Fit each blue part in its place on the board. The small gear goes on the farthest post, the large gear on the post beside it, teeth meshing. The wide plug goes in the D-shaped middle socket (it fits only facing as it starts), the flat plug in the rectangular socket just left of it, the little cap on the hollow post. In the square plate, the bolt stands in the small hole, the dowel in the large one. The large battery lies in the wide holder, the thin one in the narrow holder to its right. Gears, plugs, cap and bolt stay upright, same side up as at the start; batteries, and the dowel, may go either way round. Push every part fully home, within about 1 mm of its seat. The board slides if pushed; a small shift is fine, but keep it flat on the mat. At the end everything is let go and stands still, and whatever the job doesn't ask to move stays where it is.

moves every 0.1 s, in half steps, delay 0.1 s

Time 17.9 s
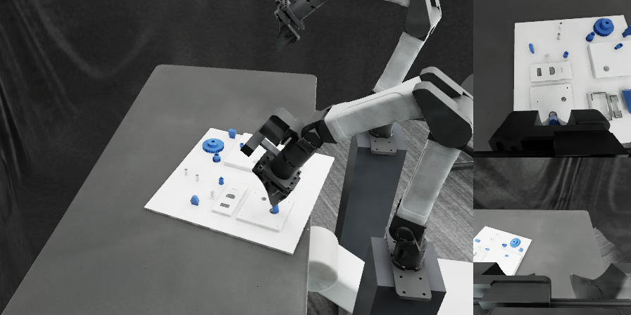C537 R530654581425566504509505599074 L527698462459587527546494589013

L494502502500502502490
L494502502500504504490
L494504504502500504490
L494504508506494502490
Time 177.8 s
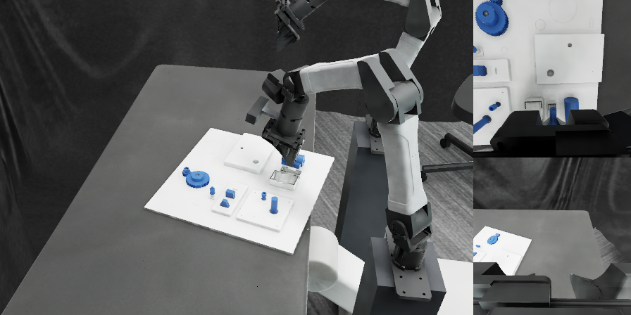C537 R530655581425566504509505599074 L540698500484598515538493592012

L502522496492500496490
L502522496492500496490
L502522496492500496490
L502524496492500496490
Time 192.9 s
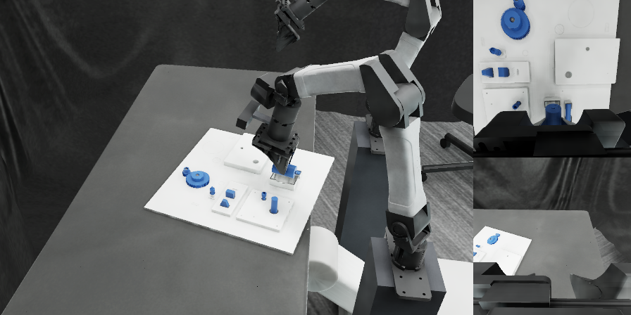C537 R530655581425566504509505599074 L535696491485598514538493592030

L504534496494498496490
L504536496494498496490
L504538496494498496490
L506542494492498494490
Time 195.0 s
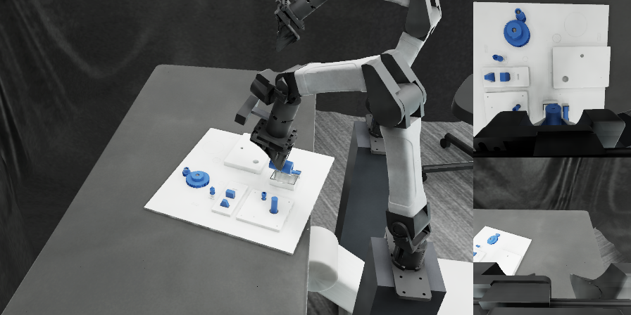C537 R530655581425566504509505599074 L533693493481597517538491592030

L517512485492500496490
L517512485492500496490
L515512487494500496490
L515512487494500496490
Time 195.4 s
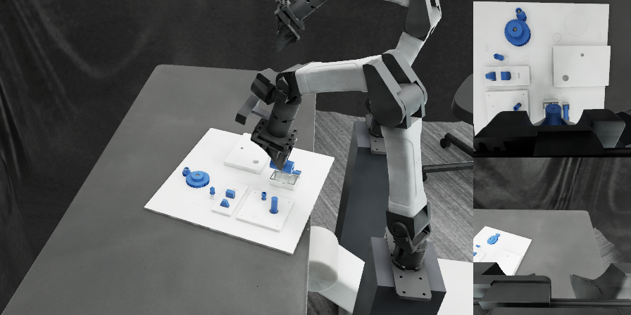C537 R530655581425566504509505599074 L533693492482597517538491592030

L513512487494500496490
L512510489494500498490
L508506492
L504504496
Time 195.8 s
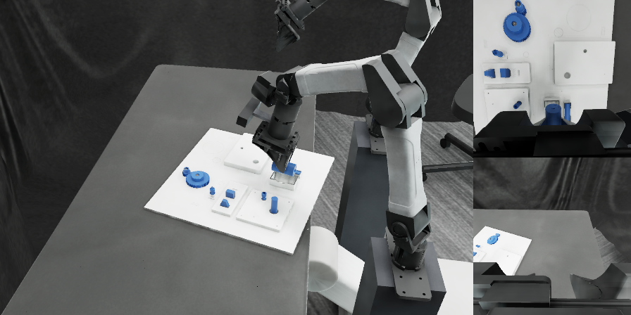C537 R530655581425566504509505599074 L535695491484598515538492592030

hold
hold
hold
hold
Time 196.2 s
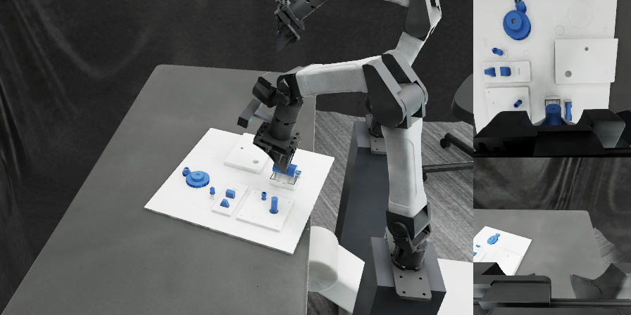C537 R530655581425566504509505599074 L535695490483598514538493592030

hold
hold
L496504502494500490490
L494510500489500480490
L494510502489500480490
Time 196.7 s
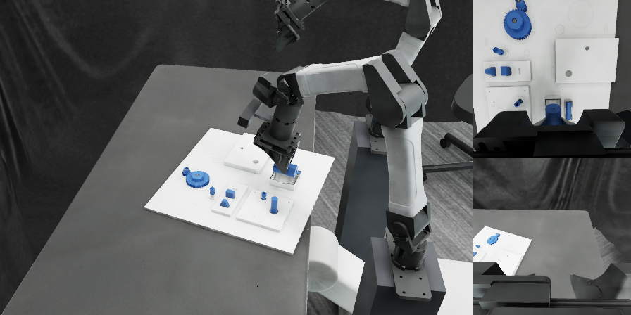C537 R530655581425566504509505599074 L535694490485598512538494592030

L498516502493500484490
L506518492495500486490
L504512492496500490490
L500512496498500492490
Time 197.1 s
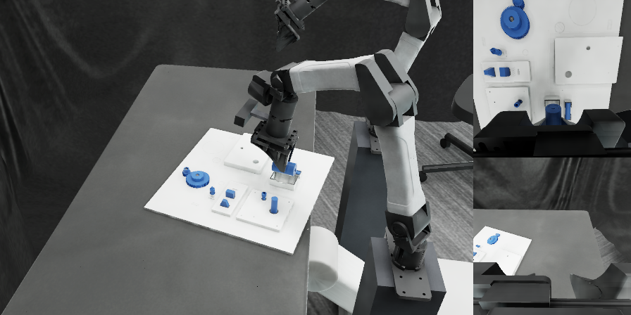C537 R530655581425566504509504599074 L535694491488599510538496592030

L498512498498500492490
L498512500498500494490
L498510502
L498502504
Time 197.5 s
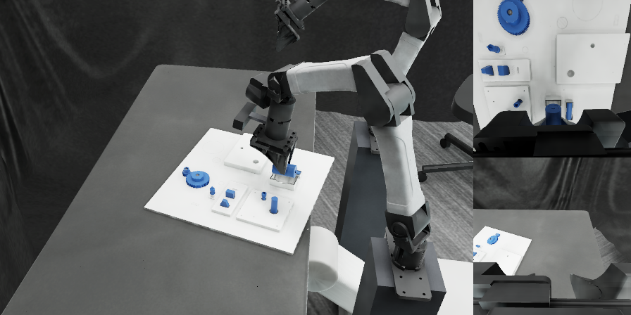C537 R530655581425566504509504599074 L535695490491599508537496593030

L498498504
L496496504
hold
hold
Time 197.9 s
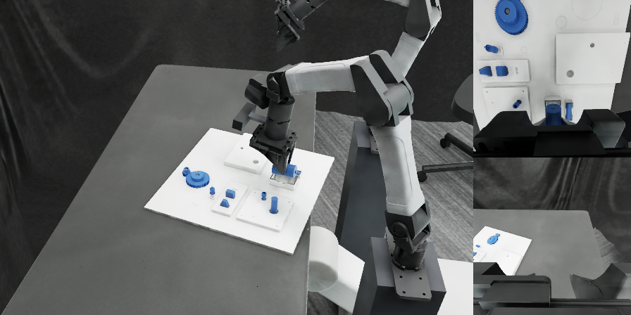C537 R530655581425566504509504599074 L535695491492599508537495593030

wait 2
L498502502
L498504502
L498506502500502500490
L498508500
L498508500498502498490
L498510500
L500510500
L502508498
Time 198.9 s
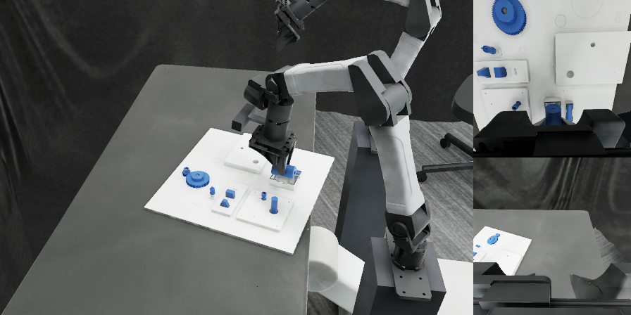C537 R530655581425566504509504599074 L534696491492599508538496592030

L502508500
L502510498498500498490
L502512498
L502514498
L502512498498500498490
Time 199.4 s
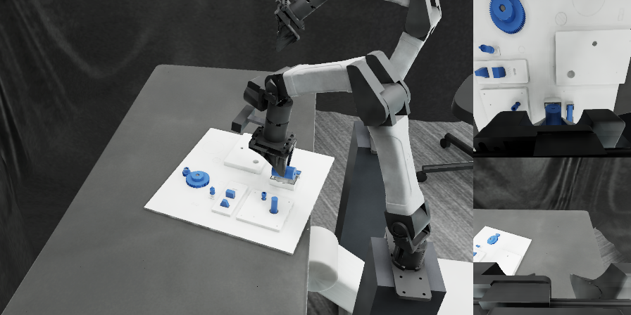C537 R530655581425566504509504599074 L534697491493599507538496592030

L502512498
L502512500
L500514500
L500514500
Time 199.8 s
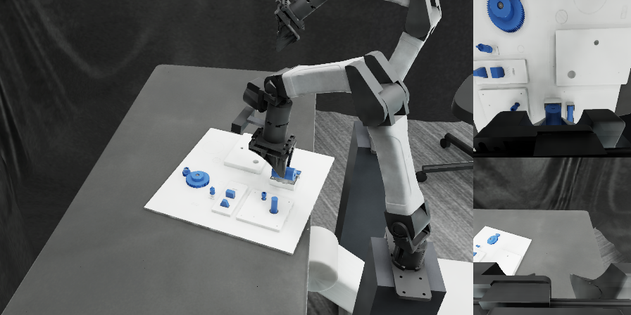C537 R530655581425566504509504599074 L534698491493600507538496592030

L502516500
L502518498
L502520498
L502524498
L502526498
